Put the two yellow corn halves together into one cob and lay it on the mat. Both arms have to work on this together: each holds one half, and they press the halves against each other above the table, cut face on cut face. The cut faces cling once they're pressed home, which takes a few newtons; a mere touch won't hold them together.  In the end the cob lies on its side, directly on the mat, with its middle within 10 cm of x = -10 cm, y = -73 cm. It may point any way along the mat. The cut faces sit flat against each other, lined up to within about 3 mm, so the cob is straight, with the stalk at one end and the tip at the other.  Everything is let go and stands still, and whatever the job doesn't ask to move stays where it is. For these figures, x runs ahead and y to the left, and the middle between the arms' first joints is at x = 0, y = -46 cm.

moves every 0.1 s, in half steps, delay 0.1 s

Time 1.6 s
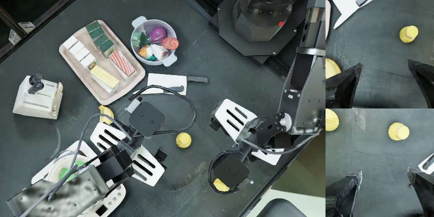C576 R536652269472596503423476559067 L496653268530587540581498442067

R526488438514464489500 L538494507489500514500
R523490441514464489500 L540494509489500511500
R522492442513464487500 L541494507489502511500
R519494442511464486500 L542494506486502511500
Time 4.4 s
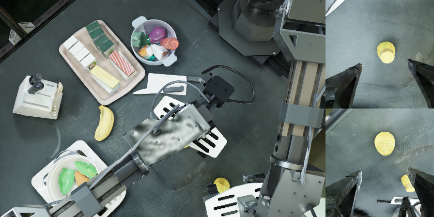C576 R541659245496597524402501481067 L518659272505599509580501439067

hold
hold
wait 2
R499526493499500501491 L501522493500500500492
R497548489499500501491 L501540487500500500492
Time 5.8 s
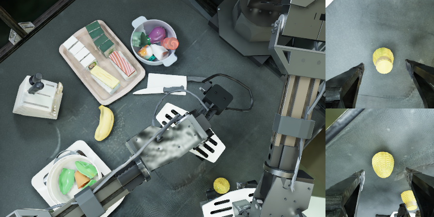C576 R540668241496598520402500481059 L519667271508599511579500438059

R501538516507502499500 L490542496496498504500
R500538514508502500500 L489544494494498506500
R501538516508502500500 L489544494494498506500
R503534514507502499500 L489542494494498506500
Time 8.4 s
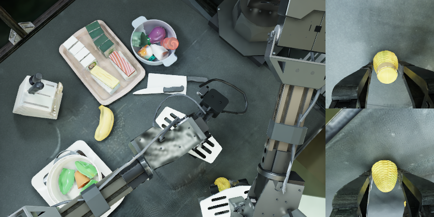C576 R540675243496597523402501482034 L518674270506599509579501439033

hold
hold
hold
hold
hold
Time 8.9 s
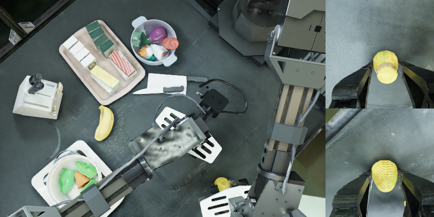C576 R540675243496597523402501482034 L518674270506599509579501439033

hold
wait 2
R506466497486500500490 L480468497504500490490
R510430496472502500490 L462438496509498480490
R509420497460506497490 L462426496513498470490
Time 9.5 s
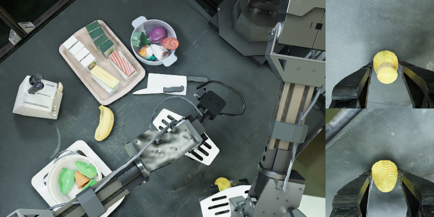C576 R541673243496598520402500482034 L516673268508599509579500439033

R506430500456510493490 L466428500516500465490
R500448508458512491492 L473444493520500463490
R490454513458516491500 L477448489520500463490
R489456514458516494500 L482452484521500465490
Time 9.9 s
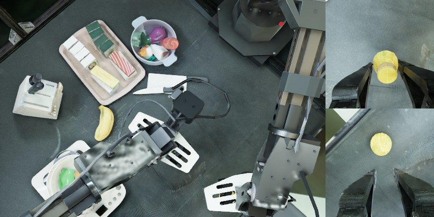C576 R542662242500600495401500488024 L510662267527595519579490439033

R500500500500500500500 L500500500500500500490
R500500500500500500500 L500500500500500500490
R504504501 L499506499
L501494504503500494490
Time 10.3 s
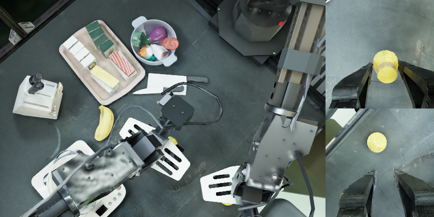C576 R540659243501599487400500491024 L508659265533592522578487439033

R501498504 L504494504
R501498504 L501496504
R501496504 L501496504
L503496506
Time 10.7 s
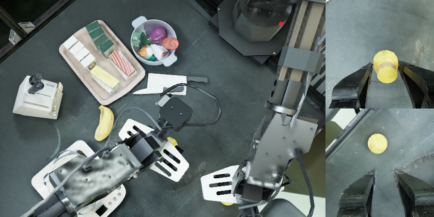C576 R540659243501599486400500491024 L508659265534592522578486439033

L501498504
L503498503
L503498503
hold
R501508490510498501534
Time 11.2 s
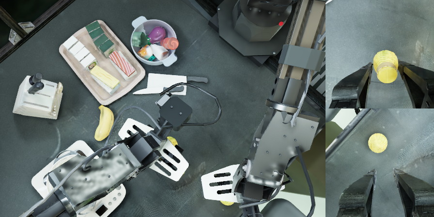C576 R541658243501599485400500492024 L508659265534591522578486438033

R506514480518496502534
R513522473527494502521
R517526469528494503500
R519526468530494504500
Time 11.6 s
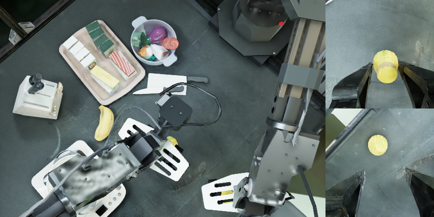C576 R541659241501600493400500490057 L508659265534591522578486438033

R519526468528494503500
R514536477518494502500
R509544489510496501500
R503544494
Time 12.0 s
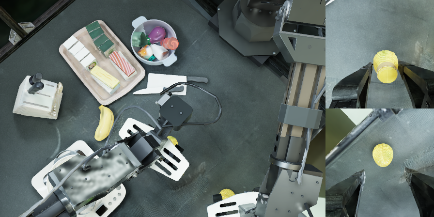C576 R543664236500600509401501487057 L508659265534591522578486438033

R503538494
R504534499
R506532500
R506530503
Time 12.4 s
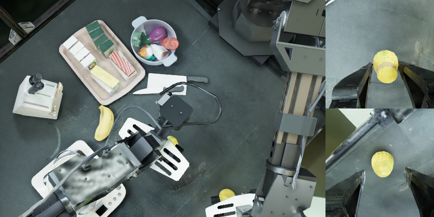C576 R543669235499600509401500487057 L508659265534591522578486438033

R506528503
R504526504
R504526504
R504526504
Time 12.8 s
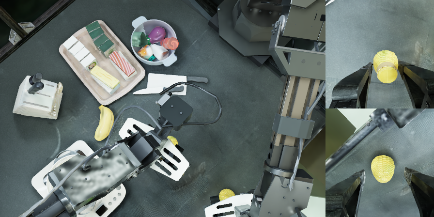C576 R543671235499600508401500487057 L508659265534591522578486438033

R504524504
R506518506
R506516506
R504514504
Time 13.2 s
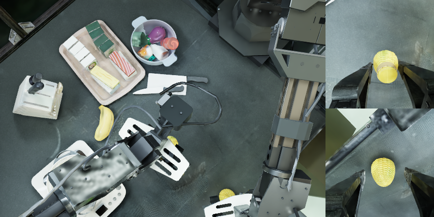C576 R543673235499600508401500487057 L508659265534591522578486438033

R504512504
R504512504
R504510504
R503506503
R504502501
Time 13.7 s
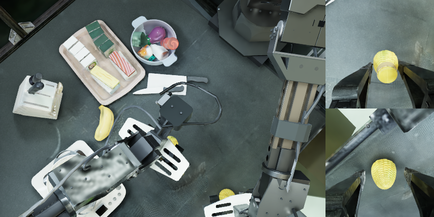C576 R543674235499600510401500487057 L508659265534591522578486438033

hold
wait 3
R499502501500500500486
R499506501500502500486
R500504500500502500491
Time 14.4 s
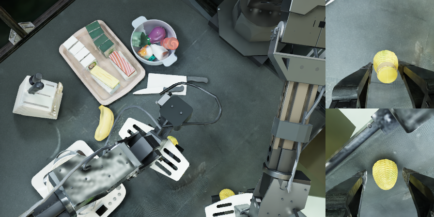C576 R544674236499599510401500486049 L508659265534591522578486438033

hold
hold
hold
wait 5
R499500501500498500479
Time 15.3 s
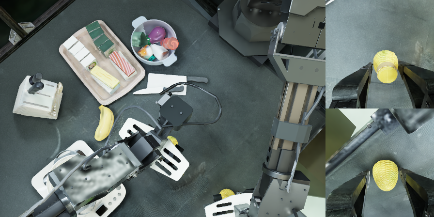C576 R544675236499599510401500487043 L508659265534591522578486438033

R499500501500500500479
R499500501500500500486
R499500499500500500488
R499500499500500500488
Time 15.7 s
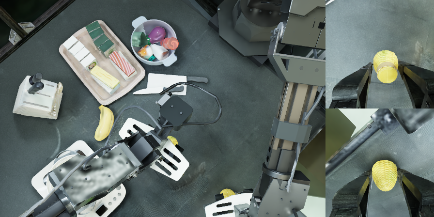C576 R544675236499599510401500487034 L508659265534591522578486438033

R499500501500500500489
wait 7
R497470503489502500490 L496494496506500492490
R494442506476506498490 L493484490511500483490
R493432504473506498490 L490482490513500485490
R487430501466510497490 L490476484514500480490
R487438504462514496490 L489474480517500477490
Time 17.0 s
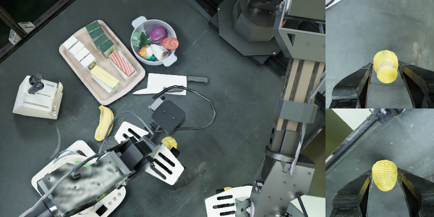C576 R543670237500600502401500489034 L508658265540588527577484438033

R484438507456516495490 L487470476520502475490
R483440508452518497490 L489470472521502473490
R483444511453520498490 L492470466523502475490
R482446513455520500490 L493472465523502475490
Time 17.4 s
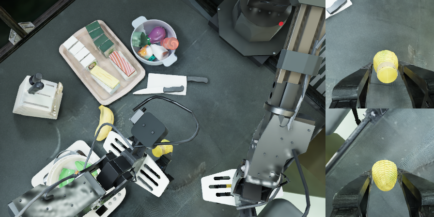C576 R540660239501597475400501500034 L505653262553576538574479436033

R479450515455522500490 L495472463523504478490
R476452518456524501490 L492476463523502478490
R474456520458524503490 L492476463524502479490
R472456520458524503490 L492476463524502479490
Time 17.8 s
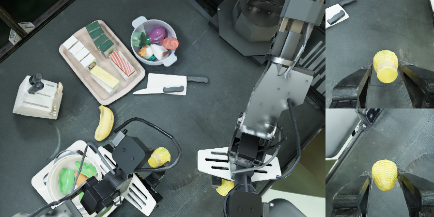C576 R537652242495587452401502513034 L504648258564561547571478433033

R472460522458526505490 L493476465524500479490
R467462524459526507490 L493478465524500479490
R469464525460526508490 L495478466526502480490
R466466525460528508490 L493482467527502482490
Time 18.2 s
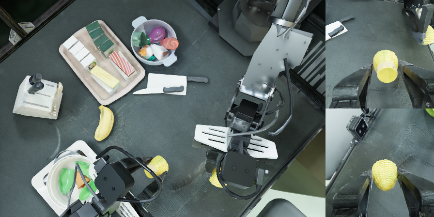C576 R532645247484573433404503526034 L503643253571544555568479430033

R463468525462530510490 L493482470528500483490
R462470527463530511490 L495484469530500485490
R460474528465530512490 L497486472528500486490
R460476528463530514490 L497496475527498487490
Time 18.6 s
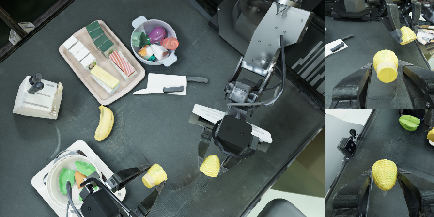C576 R526640252468555423409505541034 L503637249574524562566483427033

R460480525466530517490 L496500482527496490490
R462480521469530520490 L499502484528496492490
R466486517472530522490 L499502490528494492490
R467494513476528524490 L501504493528492492490
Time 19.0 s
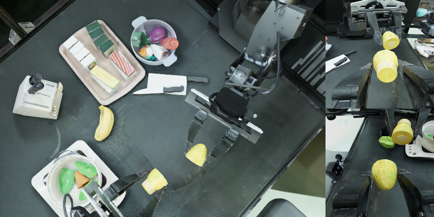C576 R518635257448533422418506557034 L503634248574506567568490427033

R470498507479528527490 L501508496530492493490
R472500503483528528490 L504506499527492493490
R486504500490518521490 L504504499518494496490
R490504493497508511490 L507506501508498500490
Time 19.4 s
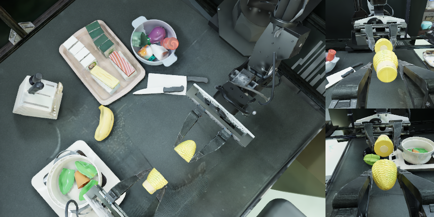C576 R512633259431514429429503570034 L503633248570491571571498430033

R490506487 L510510501
R489506486 L511510503
R489504486 L508510506
R486502486 L507510507
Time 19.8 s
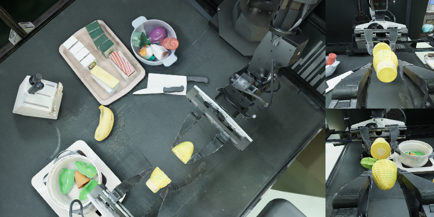C576 R511633258429511430430501572034 L505633249569488571572499430033

R486504486 L506510509
R489504486 L506510509
R493506487 L504510504
R497504489 L500510503
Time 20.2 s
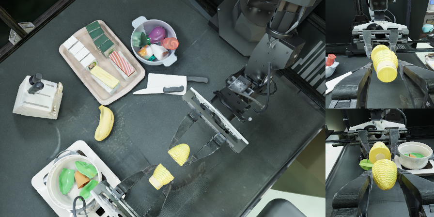C576 R509633257429511431430501572034 L506633250569488571572499430034

R497504491 L500510500
R499506493 L500510500
R497504491 L499512499
R497504491 L499510499
R497502494 L499508499
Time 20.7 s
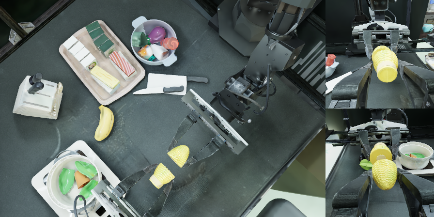C576 R509633256429511431430501572034 L506633251569488571572499430034

L497504500
L497504500
L499504499
L497504500
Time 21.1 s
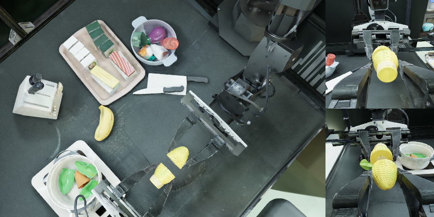C576 R509634256429511430430500571034 L506634251570489571571500430034

L497504500
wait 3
R499500499 L501500504
R496498496 L504502507
R493498493 L504502510
R493498493 L506500511
R497500494 L507494507
L506494503
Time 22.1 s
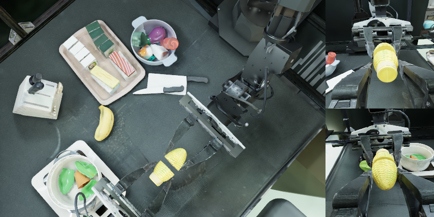C576 R508633255429511431430501572034 L506635252570490571571501430034

L506494503
L504492504
L504492504
L504494501
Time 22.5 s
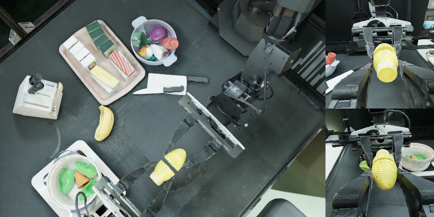C576 R508633255429511431430501572034 L507635252570490571571501430034

L503496500
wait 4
R497500500 L501500501
R494500497 L504500504
R493500496 L507500507
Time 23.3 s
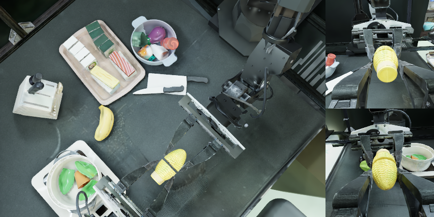C576 R508633254429511430430500571034 L507635252570489571571500430034

R492500494 L507502507
R493500496 L504502507
R492496497 L503498509
R492494497 L501496507
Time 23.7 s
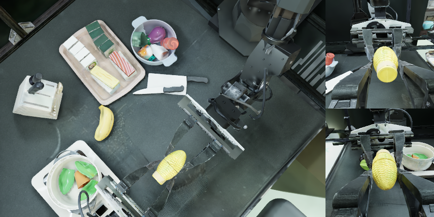C576 R508634254430512430429500571034 L508635252570490571571501430034

R492492497 L501494507
R492492497 L501494507
R492492497 L501494507
R492492497 L501494507
R492492497 L501494507
R492492497 L501494507
R492492497 L501494507
R492492497 L501494507
R492492497 L501494507
R492492497 L501494507
R494492500 L499494504
R497492503 L496494501
R499494504 L494494500
R497494506 L494494500
R499494504 L496496499
R499494504 L496496499
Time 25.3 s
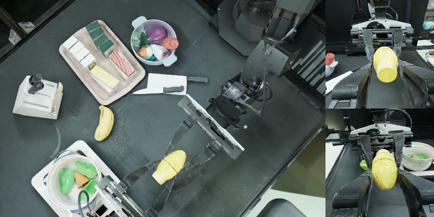C576 R508634254429512430430500571034 L508635252570490571571500430034

R499494504 L496496499
R499494504 L496496499
R499494504 L496496499
R499498504
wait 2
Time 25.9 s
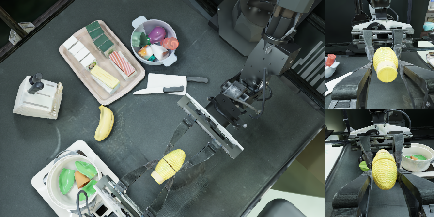C576 R507633254429511431430500572034 L507634253569489571572500430034

hold
hold
hold
hold
hold
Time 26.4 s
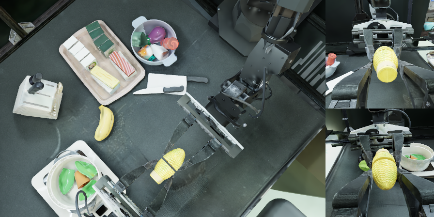C576 R507633255429511431430500572034 L507635253569489571572500430034

hold
R499500496 L506500503
R496500493 L508500506
R492500491 L511500509
R492500491 L510498510
R492500491 L507498507
R492500494 L506500506
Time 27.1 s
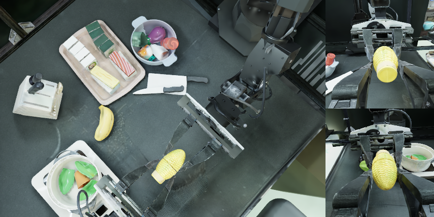C576 R507633254429511430430500571034 L507635253570490571571500430034

R492500494 L504500507
R492500494 L507498507
R492500494 L507498507
R492498494 L504496507
R492498494 L504496507
R492498494 L504496507
R492498494 L504496507
R492498494 L504496507
R492498494 L504496507
R492498494 L504496507
R492498494 L504496507
R494498497 L501496504
R497498500 L499496501
L499496501
R499498501 L497498500
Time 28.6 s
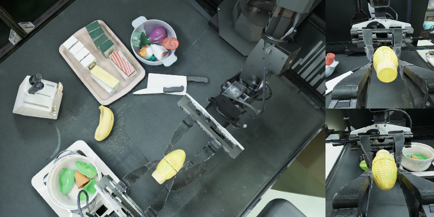C576 R507634254429511430430500571034 L507635253570490571571500430034

hold
L497498503
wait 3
L499498501501498499527
L499498501501498499527
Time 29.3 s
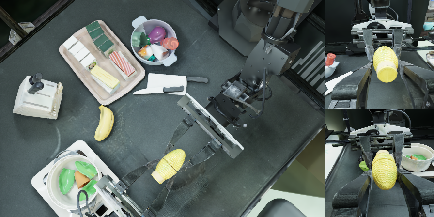C576 R507633255429511431430500572034 L507635253569489571572500430037

L501502499500500500519
L501506499
L501506499
L501504499
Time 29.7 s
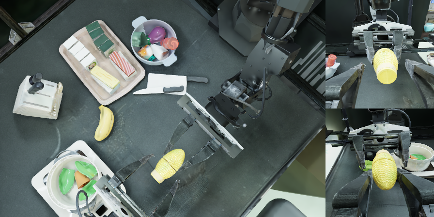C576 R507633255429511431430501572034 L507634253569488571572500430060

hold
hold
hold
R517502514503486506490 L487496484
R534502529508472511490 L473494470
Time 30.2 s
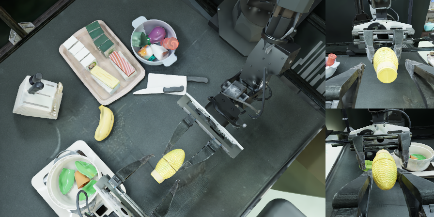C576 R508633255430511430429500571034 L507635253569489572572500431060

R548504546511464514490 L464488457
R556508551511460514490 L459484456
R566514553513460513490 L459484456
R569518556513460510490 L458486460
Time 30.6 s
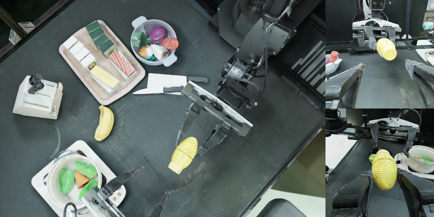C576 R516634261445510417416489554034 L501634247569489571572500430060

R551514540510474507490 L470490470
R551520540510476504490 L482494484
R561528544513472504490 L492498494
R551528543511474503490 L494498497
